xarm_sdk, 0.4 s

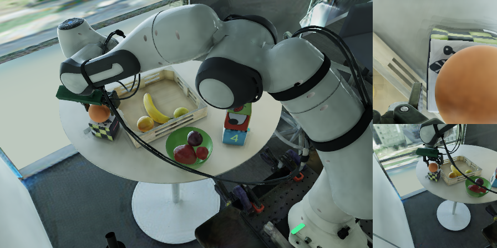R 674 332 108, 0 -1 -100, 73 68 -1, 87. Camera -72 493 879, 53 -37 -76, -57 -82 0
arm.set_servo_cartesian([674.5, 331.5, 108.2, -179.6, 0.1, 132.8])
arm.set_gripper_position(843)

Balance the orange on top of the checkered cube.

arm.set_servo_cartesian([674.6, 332.0, 123.6, -179.8, 0.0, 132.8])
arm.set_gripper_position(846)
